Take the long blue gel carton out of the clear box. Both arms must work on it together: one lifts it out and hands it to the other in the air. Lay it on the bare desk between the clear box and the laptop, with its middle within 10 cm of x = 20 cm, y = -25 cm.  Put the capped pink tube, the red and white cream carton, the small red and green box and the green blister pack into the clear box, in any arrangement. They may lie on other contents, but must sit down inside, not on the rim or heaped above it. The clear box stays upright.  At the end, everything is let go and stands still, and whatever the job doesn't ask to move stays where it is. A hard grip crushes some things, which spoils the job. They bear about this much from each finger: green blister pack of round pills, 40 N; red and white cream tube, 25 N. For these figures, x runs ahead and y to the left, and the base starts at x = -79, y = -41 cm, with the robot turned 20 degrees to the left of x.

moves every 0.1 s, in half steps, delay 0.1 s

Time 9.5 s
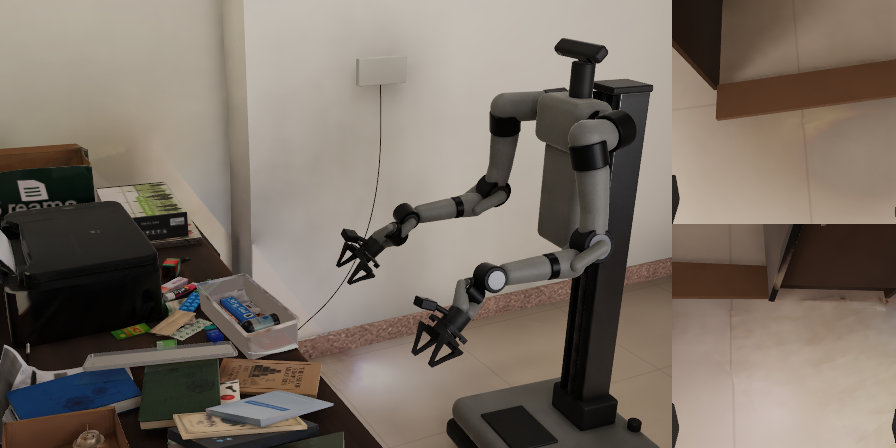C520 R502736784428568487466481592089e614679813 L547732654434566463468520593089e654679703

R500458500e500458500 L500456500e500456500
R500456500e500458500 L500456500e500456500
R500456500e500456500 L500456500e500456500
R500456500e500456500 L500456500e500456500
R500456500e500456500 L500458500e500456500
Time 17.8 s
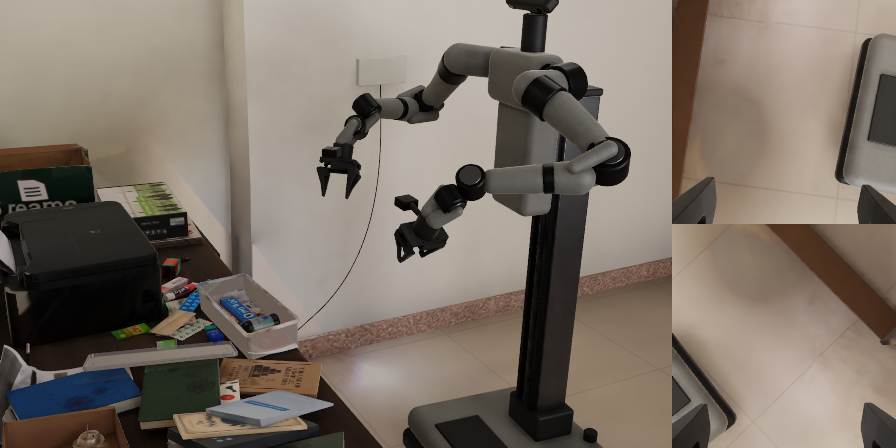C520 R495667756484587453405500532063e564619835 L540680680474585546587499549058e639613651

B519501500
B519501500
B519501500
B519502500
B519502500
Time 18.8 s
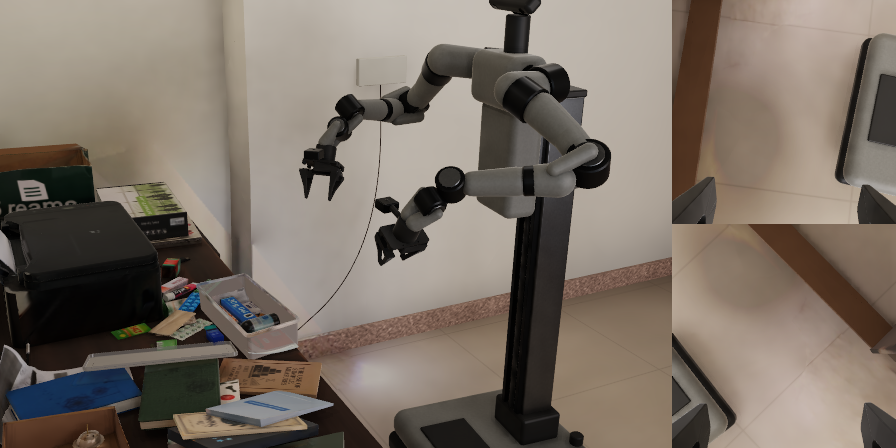C520 R484667751484587453405500532063e553619831 L529680676474585546587499549058e627613647

B519501500
B519501500
B519501500
B519501500
B519501500
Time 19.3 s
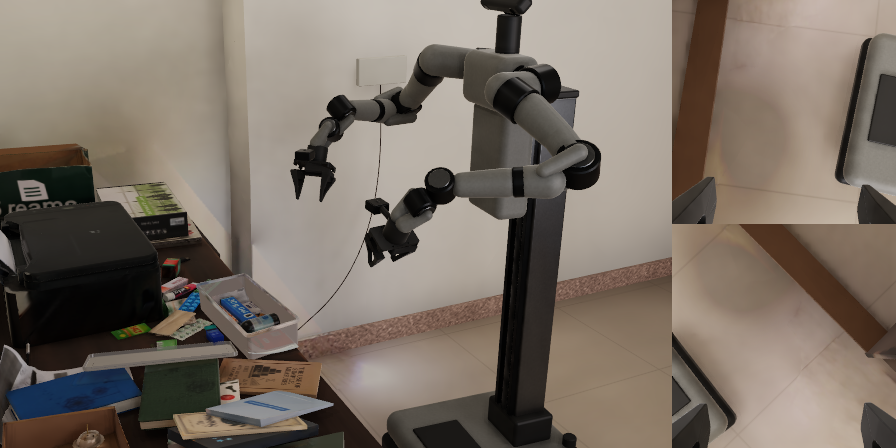C520 R478667749484587453405500532063e547619829 L523680674474585546587499549058e622613645

B519501500
B519501500
B519502500
B519502500
B519502500
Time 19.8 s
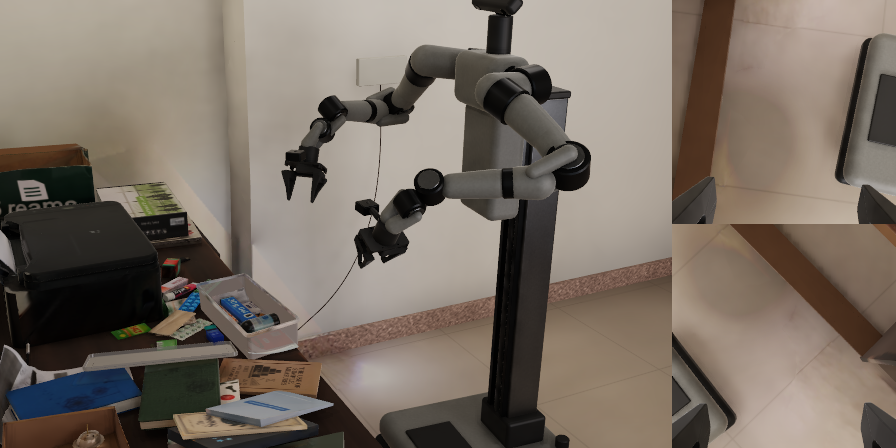C520 R472667747484587453405500532063e541619826 L517680672474585546587499549058e616613643

B519501500
B519501500
B518501500
B518501500
B518501500
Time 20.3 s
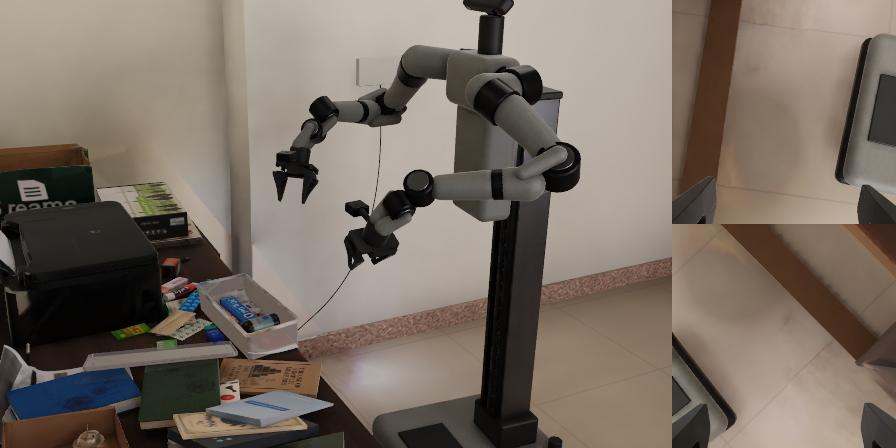C520 R467667745484587453405500532063e536619824 L511680669474585546587499549058e610613641

B519501500
B519501500
B519501500
B519501500
B519501500
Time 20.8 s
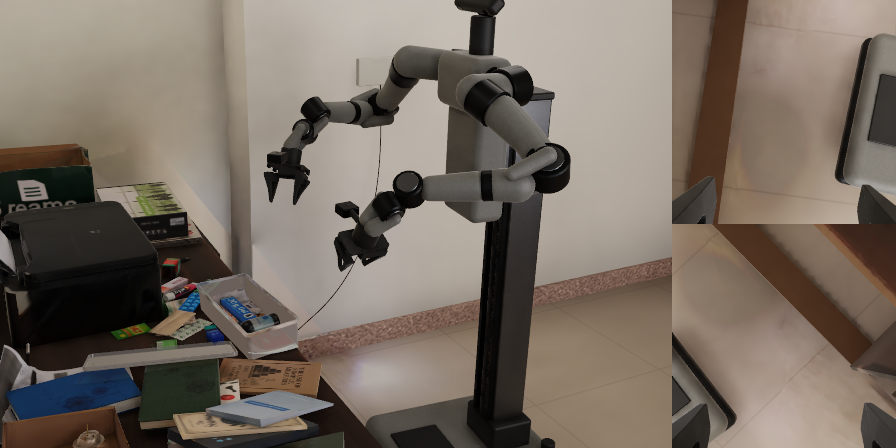C520 R461667743484587453405500532063e530619822 L506680667474585546587499549058e604613639

B519501500
B519501500
B519502500
B519502500
B519502500
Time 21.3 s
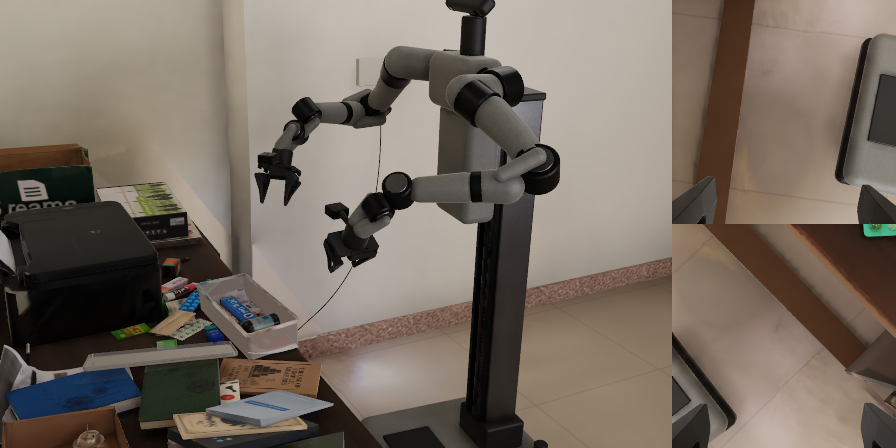C520 R455667741484587453405500532063e524619820 L500680665474585546587499549058e599613637

B519501500
B519501500
B519501500
B518501501
B518501500
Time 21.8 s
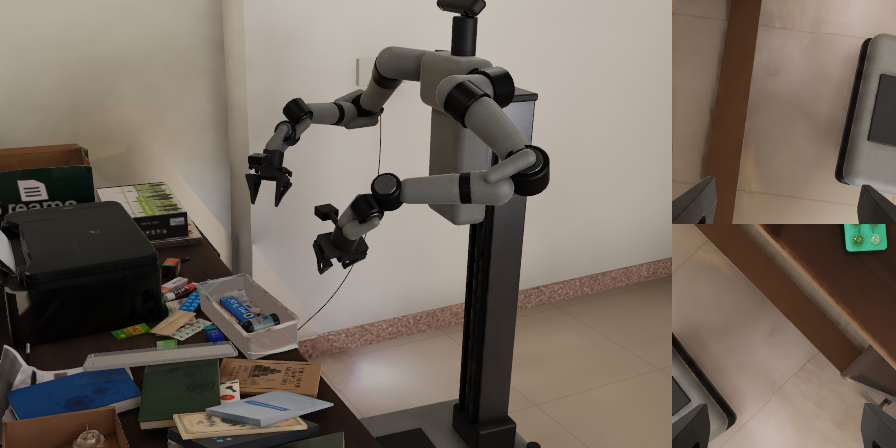C520 R449667739484587453405500532063e518619818 L494680663474585546587499549058e593613634

B518501500
B519501500
B519501500
B519501500
B519501500
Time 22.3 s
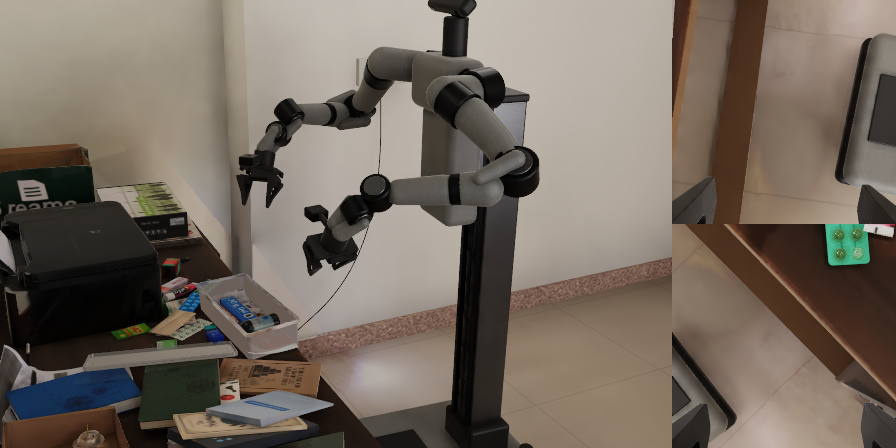C520 R444667737484587453405500532063e513619816 L488680661474585546587499549058e587613632

B519501500
B519502500
B519502500
B519502500
B519501500
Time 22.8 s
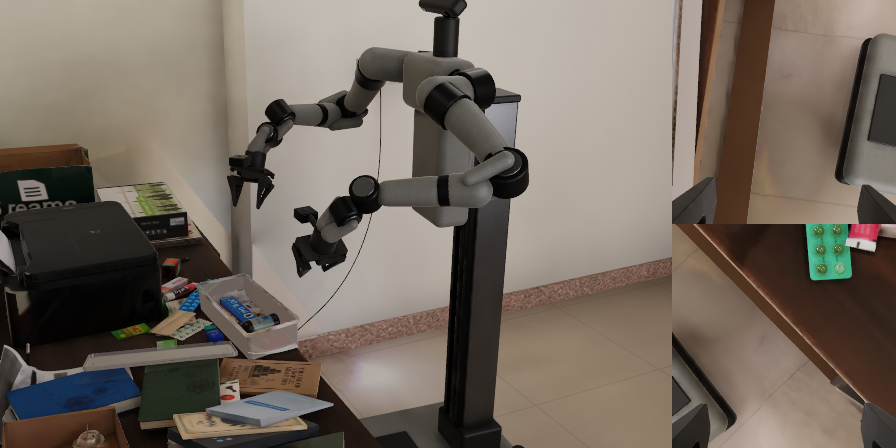C520 R438667735484587453405500532063e507619814 L483680659474585546587499549058e581613630

B519501500
B519501500
B519501500
B519501500
B519501500
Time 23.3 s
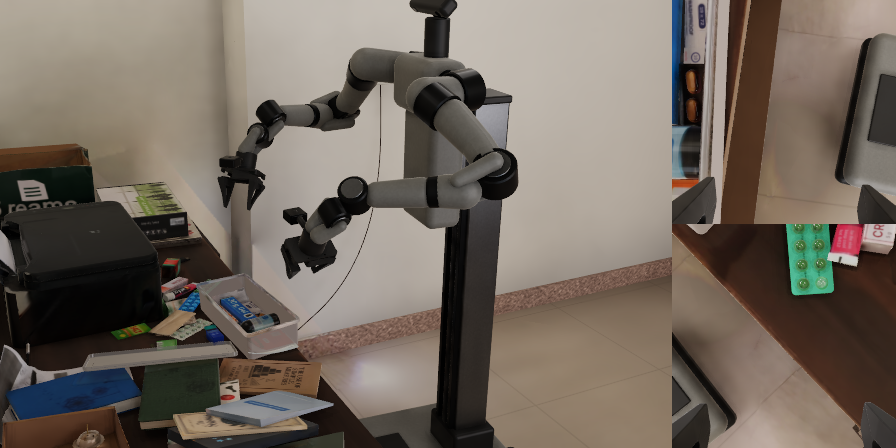C520 R432667732484587453405500532063e501619812 L477680657474585546587499549058e576613628

B519501500
B518501500
B518501500
B518501500
B519501500
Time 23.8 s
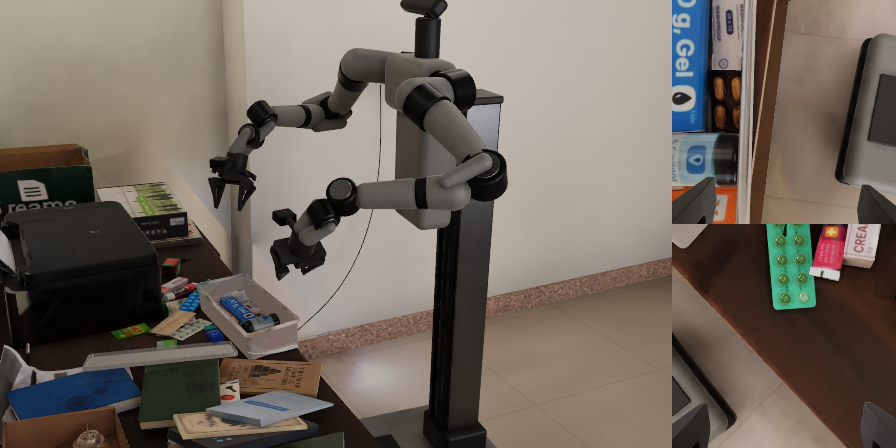C520 R427667730484587453405500532063e496619810 L471680655474585546587499549058e570613626

B519501500
B519502500
B519502500
B519502500
B519501500
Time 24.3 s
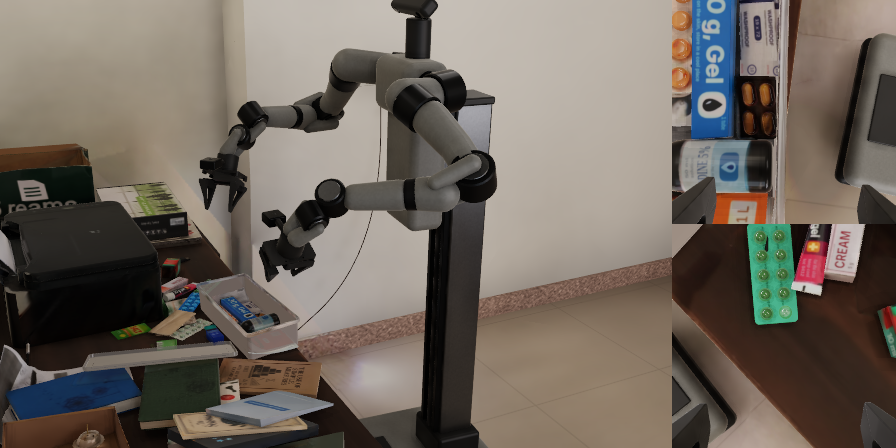C520 R421667728484587453405500532063e490619808 L465680653474585546587499549058e564613624

B519501500
B519501500
B519501500
B519501500
B519501500
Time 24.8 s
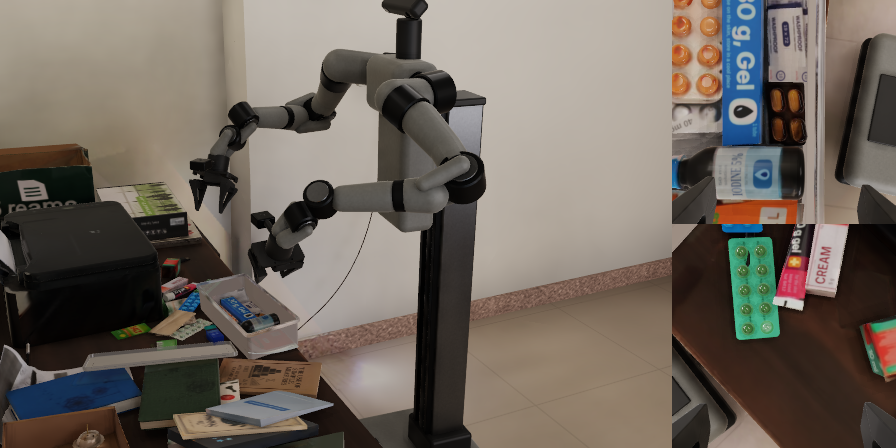C520 R415667726484587453405500532063e484619805 L460680651474585546587499549058e558613622

B519501500
B519501500
B518501500
B518501500
B513501500
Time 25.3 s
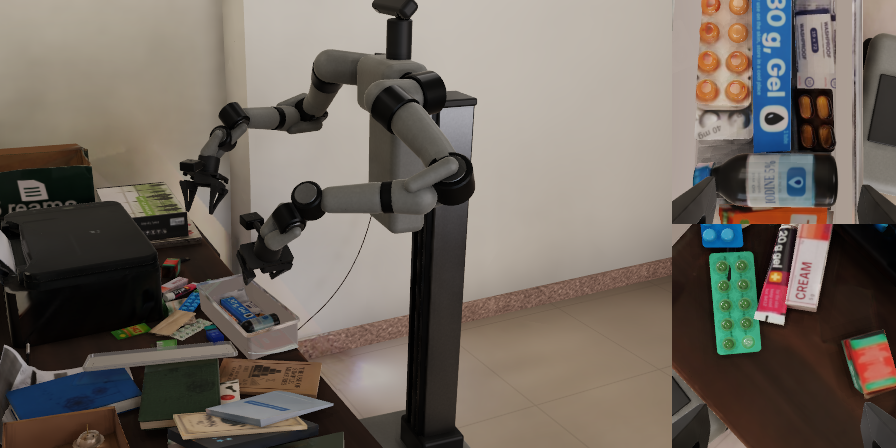C520 R409667724484587453405500532063e479619803 L454680648474585546587499549058e553613620

B509501500
hold
hold
hold
hold
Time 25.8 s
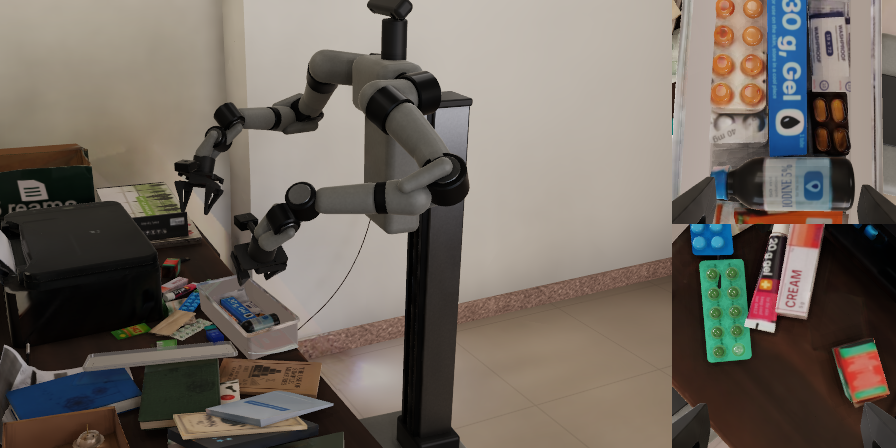C520 R407667723484587453405500532063e476619803 L451680648474585546587499549058e550614619

hold
L498522506500498500495
L497544509499496502495
L495560513
L494562511502494501500
L493560514502492501500
L490558516502494501500
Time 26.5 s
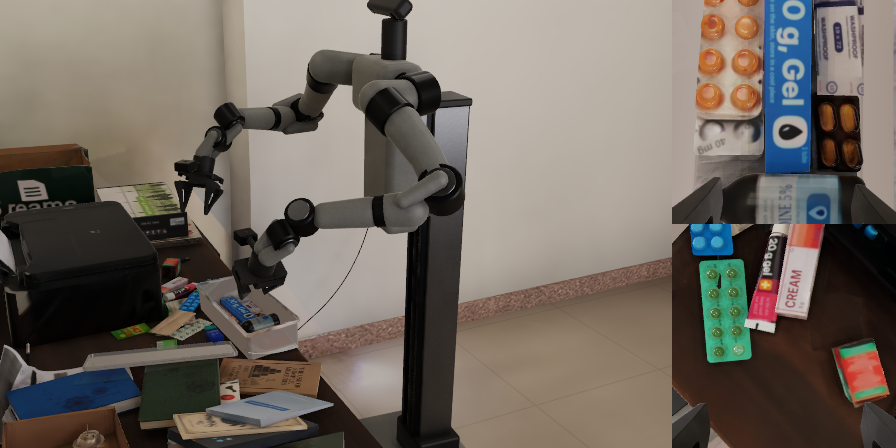C520 R407667723484587453405500532063e476619802 L450691650473585545586500551053e549620623

L494536511
L494530511
L490530511
L490534516500496500500
L491516507
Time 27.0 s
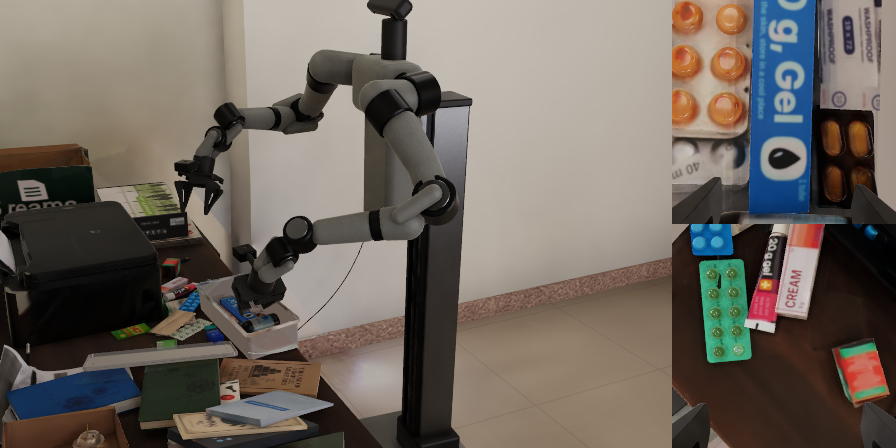C520 R407667723484587453405500532063e476619802 L449701653473585546585499552053e547627627

L490512503
L491516501
L494518506
L494514506
L492512504
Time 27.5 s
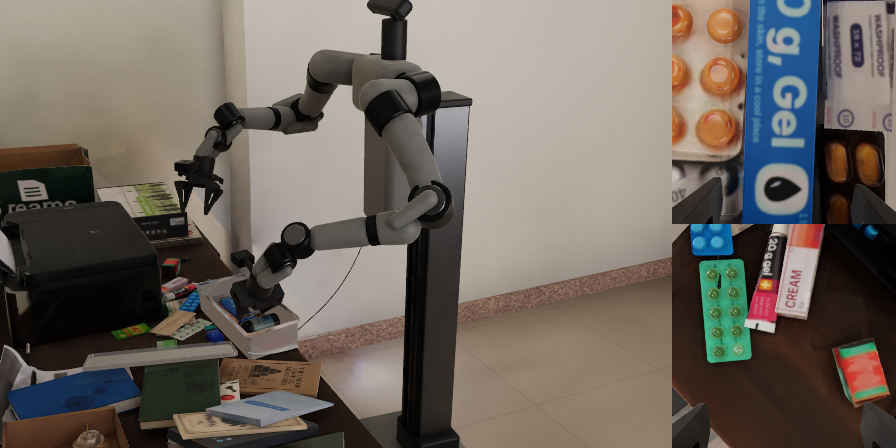C520 R407667723484587453405500532063e476619802 L448705655473585545585499553053e545630629

L494514504
L494514506
L494508504
L496502501499500502495
L497500497499500502495
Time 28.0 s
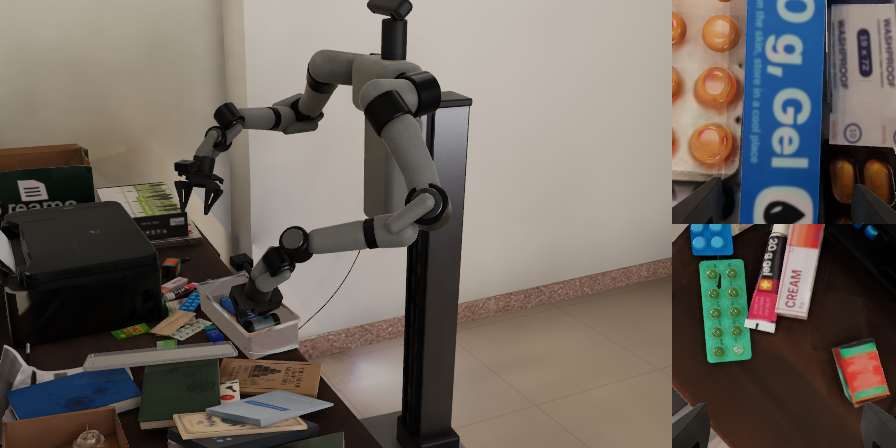C520 R407667723484587453405500532063e476619802 L447707657473585546585499553052e544632631

L497502497499500502491
L498502495497498501491
L498500495497498501491
L498500499500500500491
L500500500500500500491
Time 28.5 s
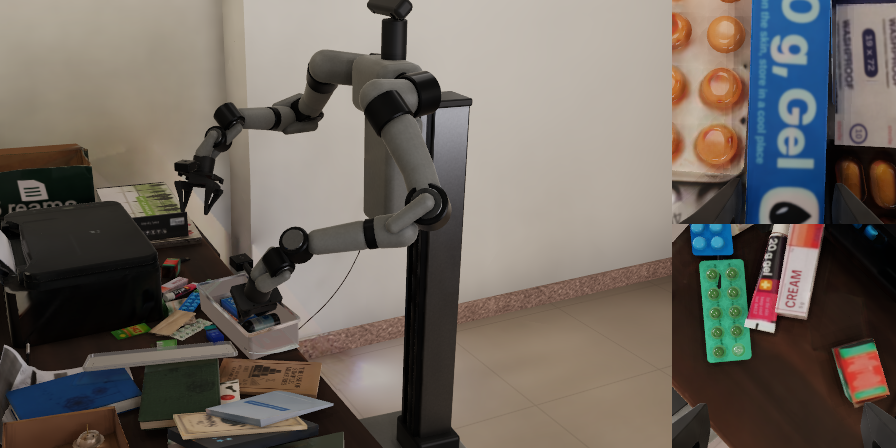C520 R407667723484587453405500532063e476619802 L447708657472585545585500553035e544632631

L500500500500500500491
L502500501500500500491
L502500501500500500491
L502500501500500500491
L502500501500500500495
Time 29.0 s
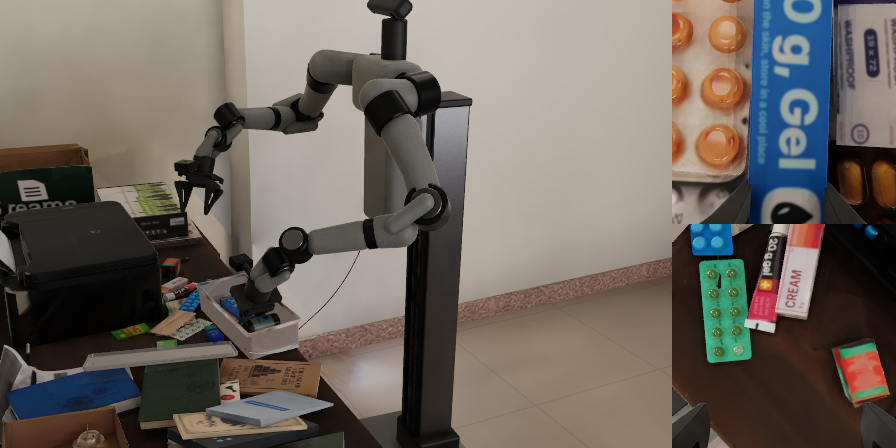C520 R407667723484587453405500532063e476619802 L447708657472585545585500553027e544632631

L500498500500500500495
L500498500500500500495
L500498500500500500505
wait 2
R497504503502498501500 L500480500
R492510504502496501500 L500462500
R487516506502494501500 L500434500
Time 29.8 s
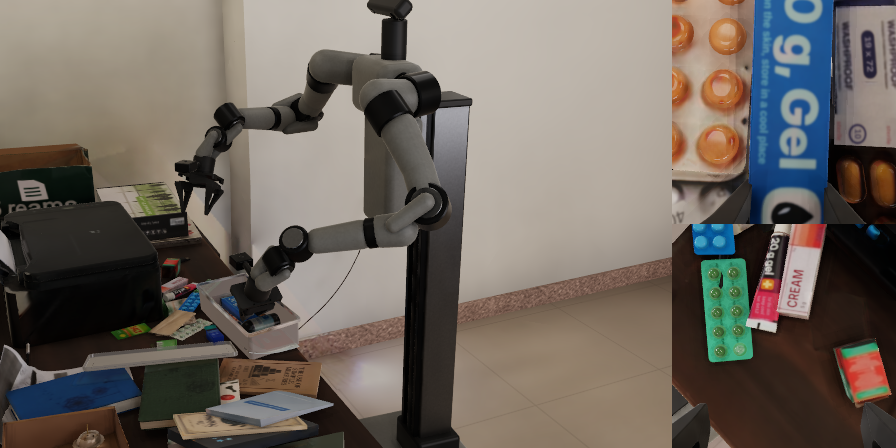C520 R407668723485587453405501531063e476619802 L447706657472585545585500553027e544630630

R480522514502492501500 L499414496
R480526514504492501500 L500400481498496499500
R478528515504492501500 L507402473498494499500
R478526513503490499500 L527430442499486497500
R476526515504492499500 L543458415501478498500
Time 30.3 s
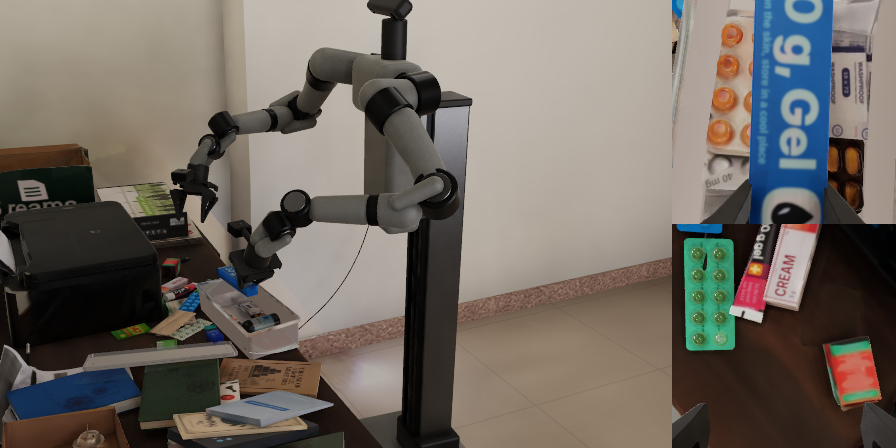C520 R403674726488588454403500525063e474617802 L447684653469584544582501557027e548621623

R476524513504492501500 L562496397499470496500
R478524507502490501500 L569514399500470494500
R478526507502490501500 L569516401502472494500e548434483
R478526509502492501500 L565514400501472496500e550456496
R480526508502490501500 L568518392500470494500
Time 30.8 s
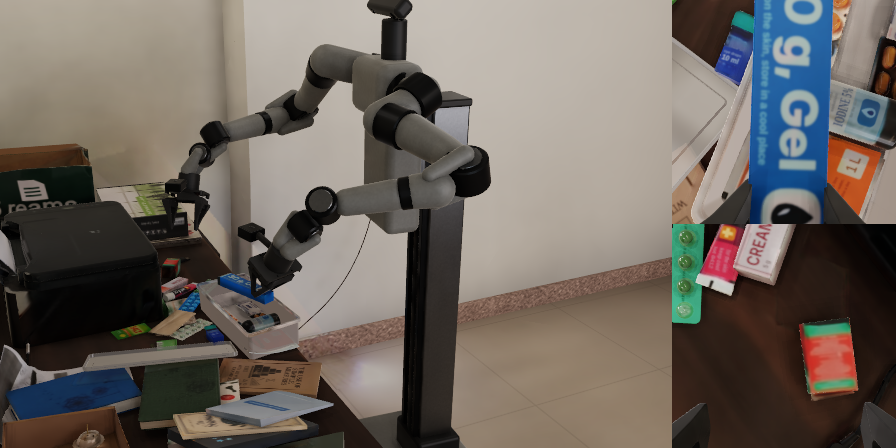C520 R398682730492589456402500518063e472616800 L457679626457584534565502576027e561609619

R480526508503490499500 L572526404505468493500
R480526508503490499500 L573526407508468494500
R478524507502490501500 L563514393505466498500
R482522504502492501500 L549502403503472499500e523536531
R486520504502494501500 L542500422503476499500e514532526
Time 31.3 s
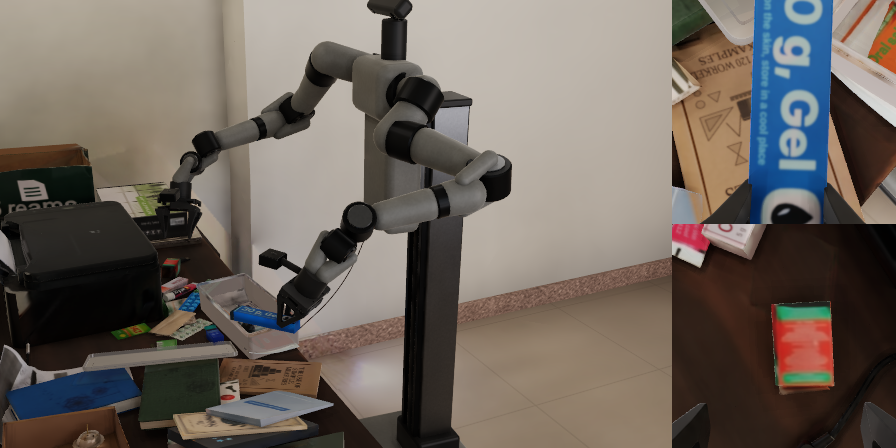C520 R392689733495590458401500510063e470617797 L473682598452585521542501591027e572614625

R492512499 L526496445504482501500
R494508500500496500500 L517494457502488501500
R496504499 L506490477
L499490491
L498492499
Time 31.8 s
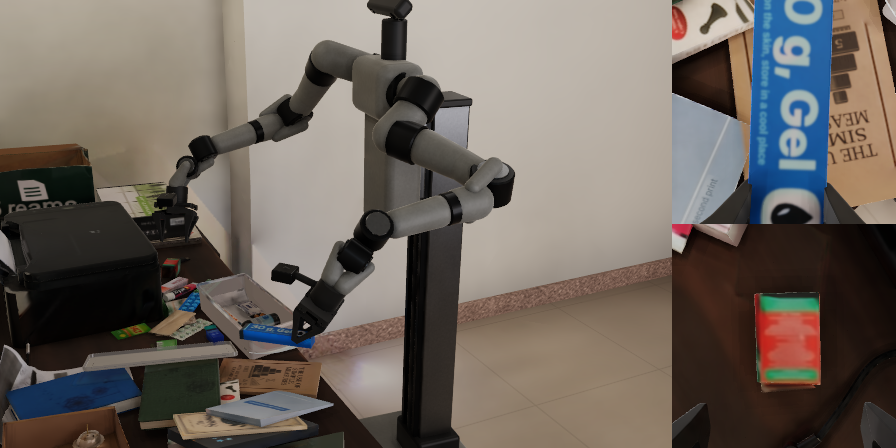C520 R390691734496591458400500508063e468618794 L479683588450585516530500595027e574618628

L498492499e501506504
L498492499
L496492501
L497496501
hold
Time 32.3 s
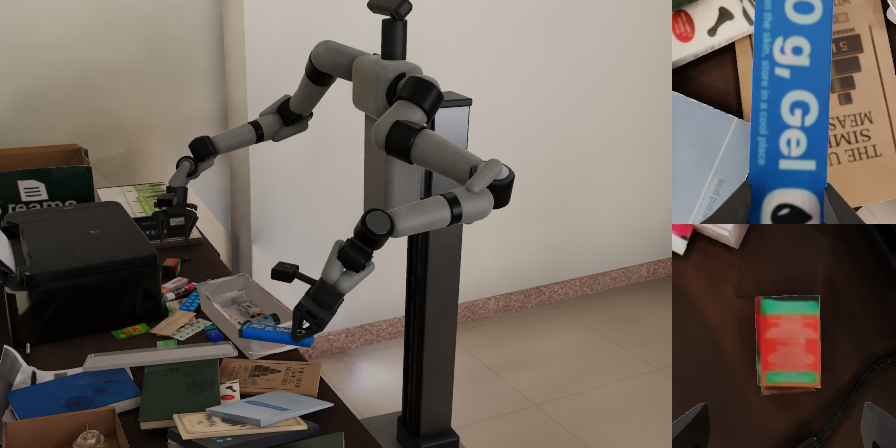C520 R390691734496591458400499507063e468618794 L478682587450585515530501595027e574619629

hold
hold
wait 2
R497518490
R497538480500498500500
R500530481
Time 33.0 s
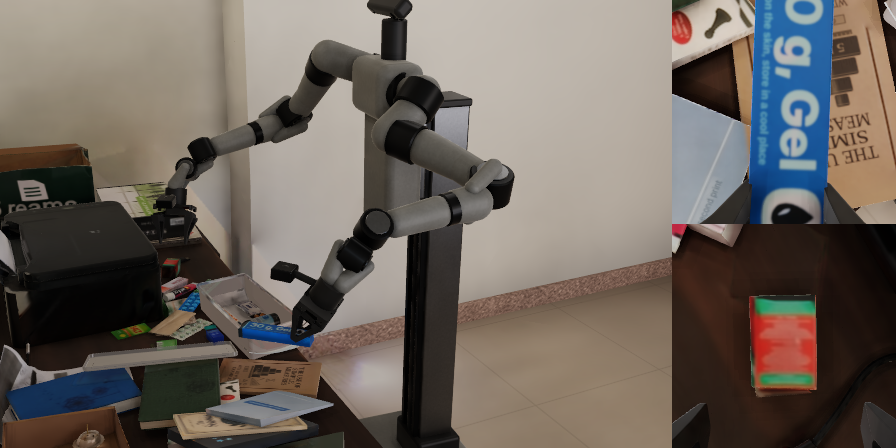C520 R390694733496591458400499507063e468619793 L478682587450585516531500595027e574619629

R501524479
R495526485500500500500
R497528484
R500516487
R497510490
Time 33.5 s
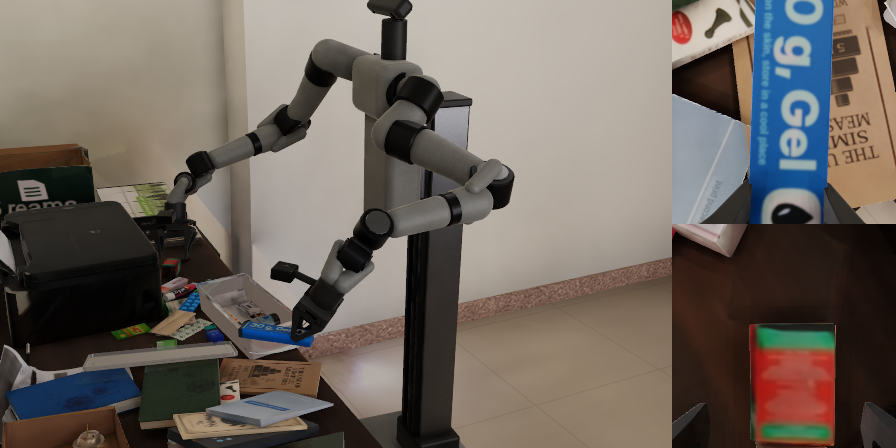C520 R390701729499591458400501506063e467623787 L478682587450585516531500595027e574619629

R496512494
R496514492
R496510492
R496510492
R496510492
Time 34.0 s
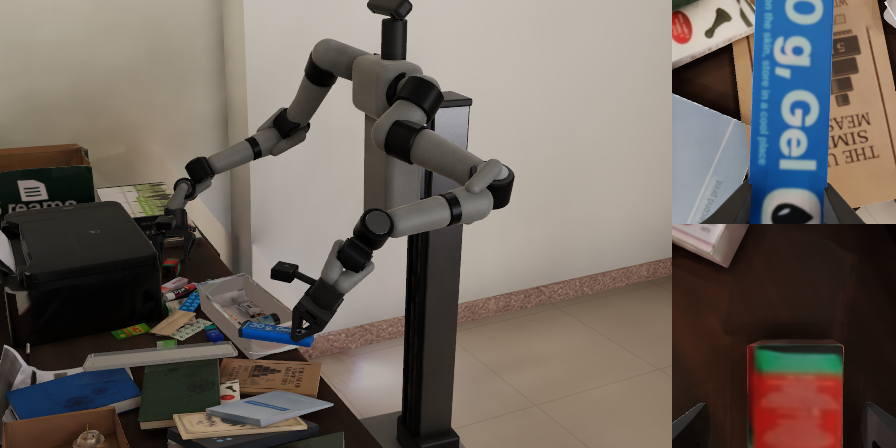C520 R390705728499591458400501505063e467624784 L478682587450585516531500595027e574619629

R496510492
R495504496499500502495
R496498499499500502495
R495496502499500502492
R495496502499500502492
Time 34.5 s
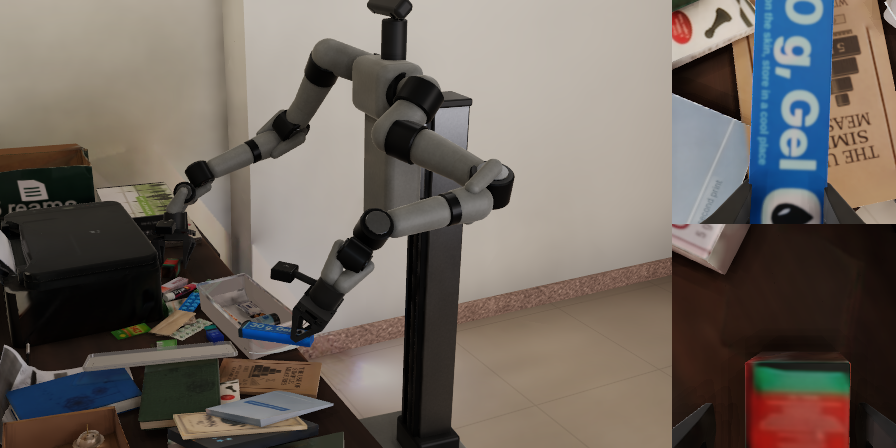C520 R390707726499591458400501505057e466625782 L478682587450585516531500595027e574619629

R495496502502502501492
R495496502502502501492
R497496503500502500492
R499500502500500500492
R502500501500500500492
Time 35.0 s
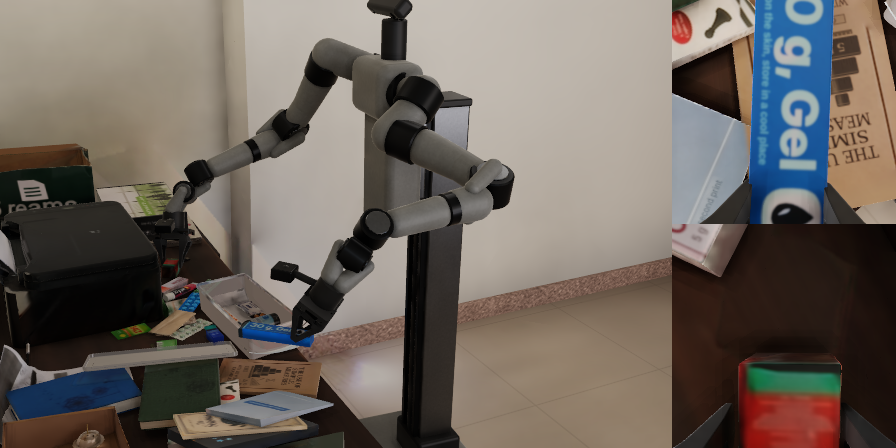C520 R390706726498591458400500504041e466625782 L478682587450585516531500595027e574619629

R501500503500502500492
R500498500500500500492
R502500501500500500492
R500498500500500500492
R500498500500500500495
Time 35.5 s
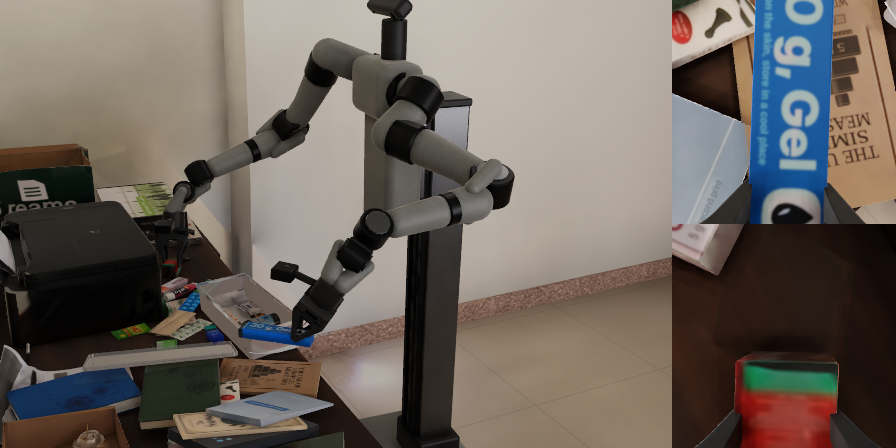C520 R389706726498591458400500505031e466625782 L478682587450585516531500595027e574619629

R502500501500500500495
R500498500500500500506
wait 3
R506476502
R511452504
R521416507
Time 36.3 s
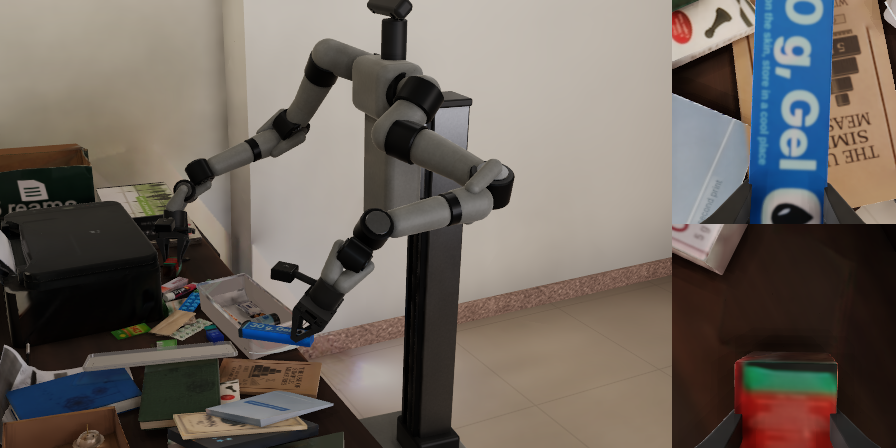C520 R390704727498591458400500505031e467624784 L478682587450585516531500595027e574619629

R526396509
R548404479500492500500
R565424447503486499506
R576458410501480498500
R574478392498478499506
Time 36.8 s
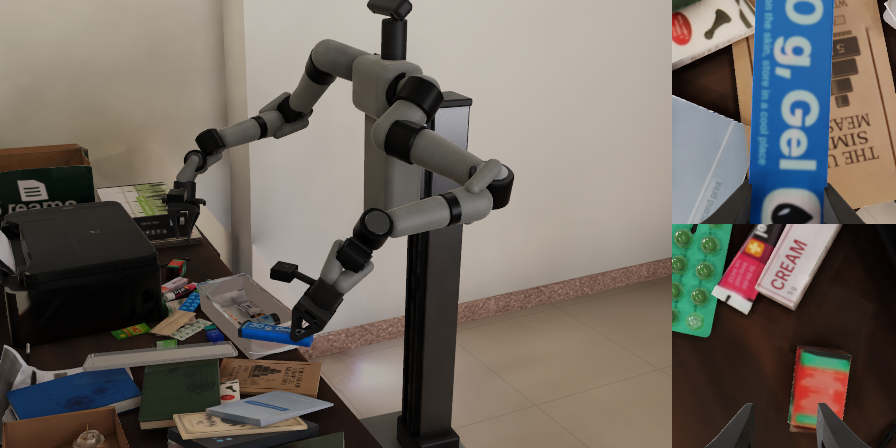C520 R401684720500591459400500500025e468616795 L478682587450585516531500595027e574619628

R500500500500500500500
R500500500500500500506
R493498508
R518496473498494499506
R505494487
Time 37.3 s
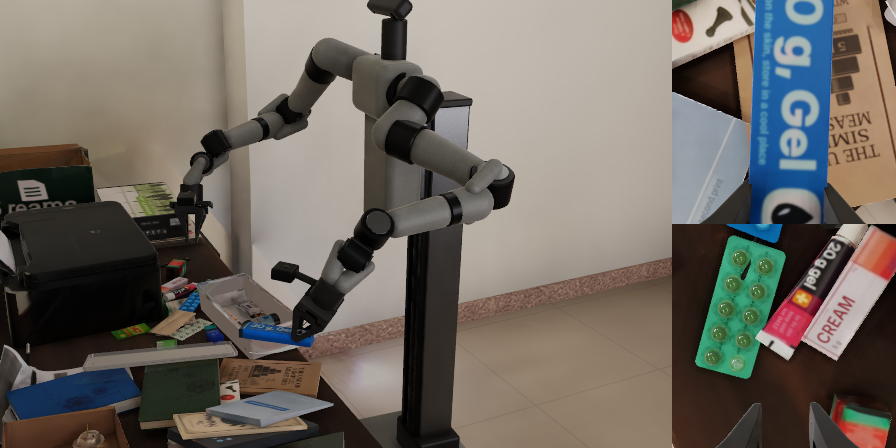C520 R407683713503591459400501495019e467617793 L478682587450585516530500595027e574619629

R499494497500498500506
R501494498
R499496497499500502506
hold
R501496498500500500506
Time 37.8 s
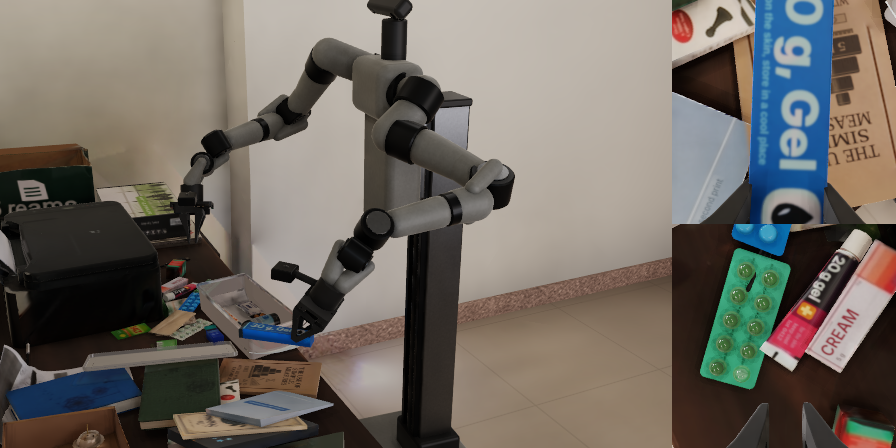C520 R407683712503591459400501494013e467617792 L478682587450585516530500595027e574619629

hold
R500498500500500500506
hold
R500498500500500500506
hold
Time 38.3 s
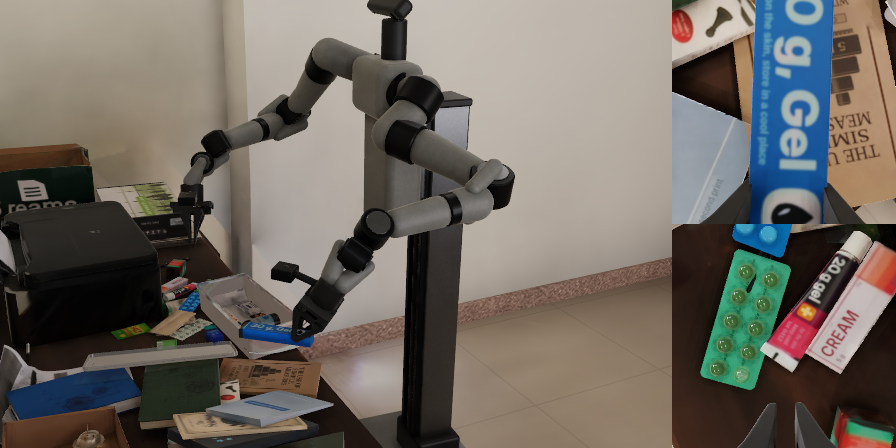C520 R407683712503591459400501494007e467617792 L478682587450585516530500595027e574619629

R500498500500500500506
hold
R500498500500500500506
hold
R500498500500500500506
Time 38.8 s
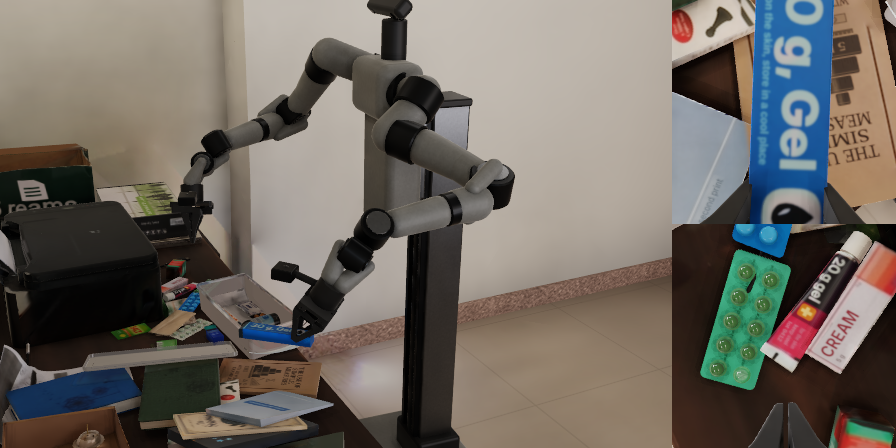C520 R407683711503591459400501494001e467617792 L478682587450585516530500595027e574619629

hold
R500498500500500500506
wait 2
R491506514500504500540
R481512529500510500540
R467524552498518499540
R458536572498524499530
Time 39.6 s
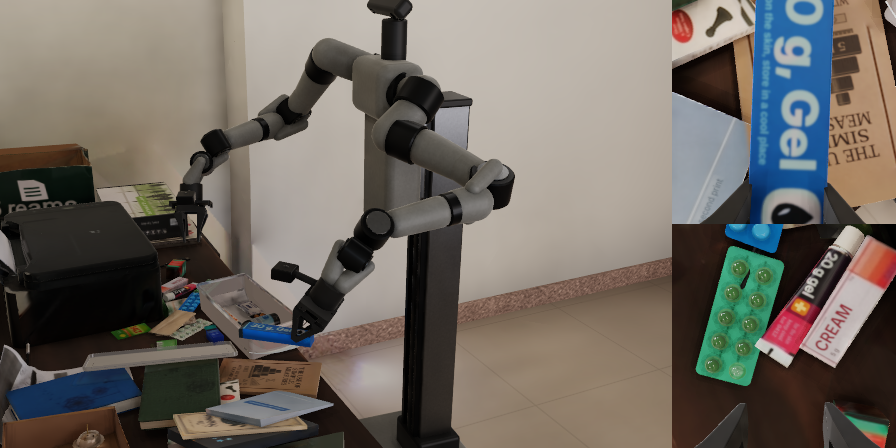C520 R405683714501591458400500498037e468617793 L478682587450585516530500595027e574619629

R463540570500524500518
R469536557500520500507
R478524539498514499500
R481516529498510499500
R492508512
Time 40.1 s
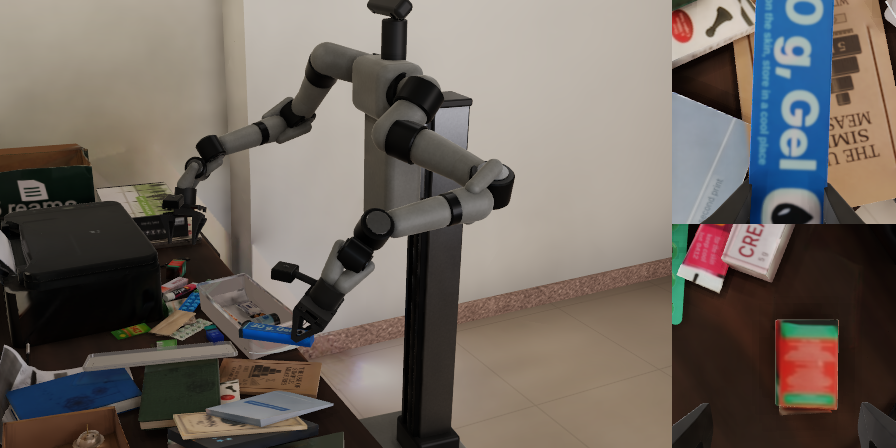C520 R396691728494591459401500515061e470620795 L478682587450585516530500595027e574619629

R496504505
hold
hold
R494522494
R489542488
R490550486499500502500
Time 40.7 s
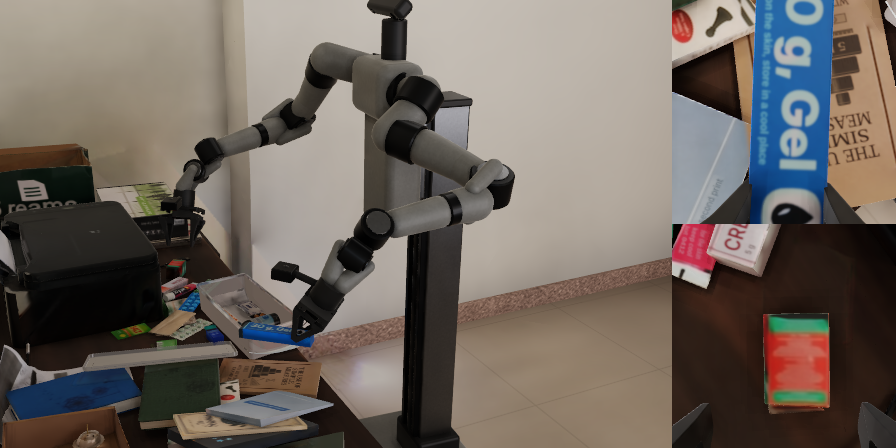C520 R395694729494590458401501516061e470621794 L478682587450585516530500595027e574619629

R493540483
R498534482
R500522489
R499516491
R499516491
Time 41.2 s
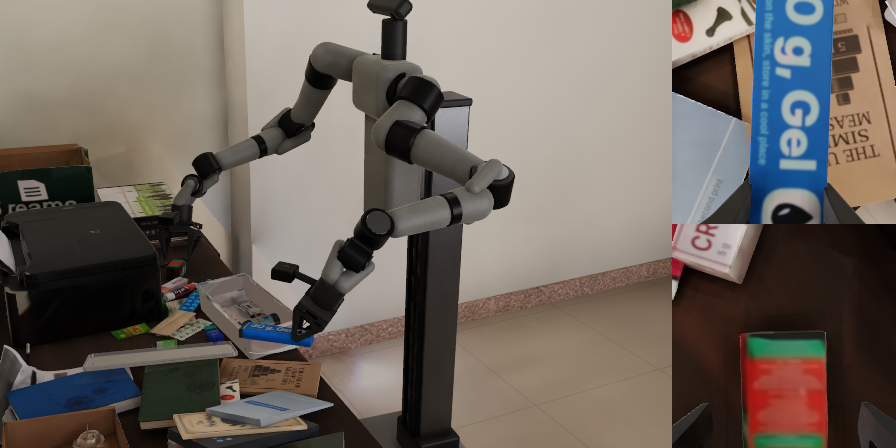C520 R393702727493590457401500517061e470625788 L478682587450585516530500595027e574619629

R499518491
R500514489
R499514491
R497512490
R499512491
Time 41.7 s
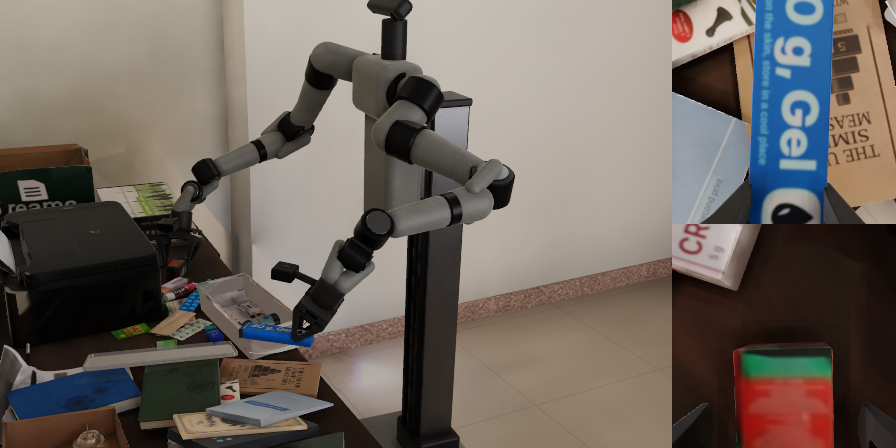C520 R393706725493590457401501517061e470627786 L478682587450585516530500595027e574619629

R498506493499498502495
R499502496499498502495
R500500500502498501490
R500500500502498501490
R500500500502498501490
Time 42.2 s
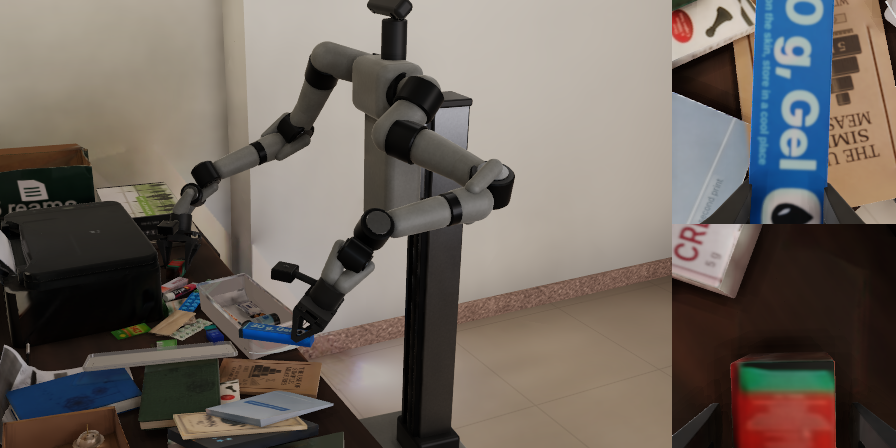C520 R393707724493590457401500517050e469627784 L478682587450585516530500595027e574619629

R500500500500498500490
R501500498500498500490
R501500498500500500490
R501498498500500500490
R500498500500500500490
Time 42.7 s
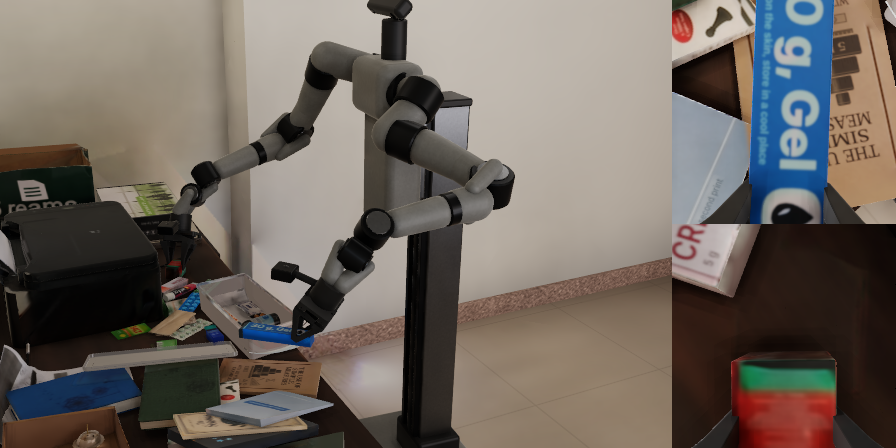C520 R393707724493590457401500516032e469627784 L478682587450585516530500595027e574619629

R500498500500500500490
R500498500500500500495
R500498500500500500495
R500498500500500500495
R500500500500500500505
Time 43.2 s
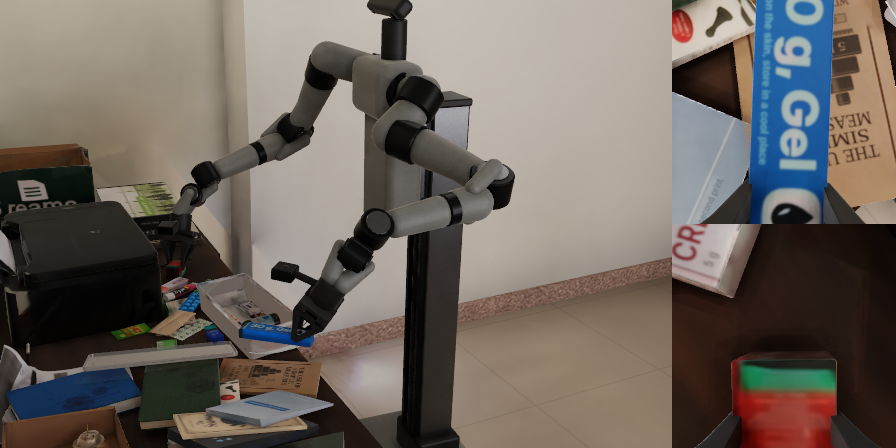C520 R393707724493590457401500516031e469627785 L478682587450585516530500595027e574619629

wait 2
R506476502
R511454504
R519418507
R527400514
R546406484503492499500
R561424454503486499500
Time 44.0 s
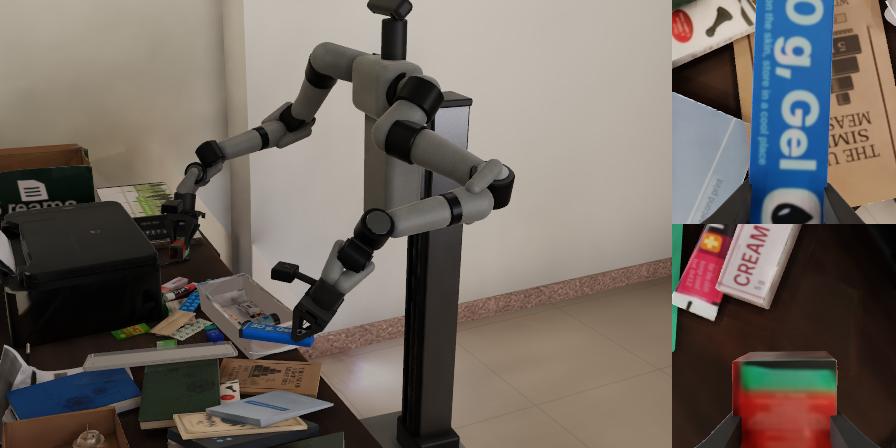C520 R397690724492590457401499515031e470622792 L478682587450585516530500595027e574619629

R572454417501480498500
R572476398498476499500
R568492390498476499500
R566494392498478499500
R563490387498478499500
